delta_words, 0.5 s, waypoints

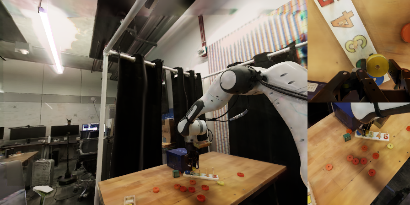R 241 321 875, -2 100 -1, -80 -2 -60, 35. Camera 379, 1 -14 99, 100 5 0

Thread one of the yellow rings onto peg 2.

R right 7 down 4 away 13 ccw 12 tipright 1 close 35
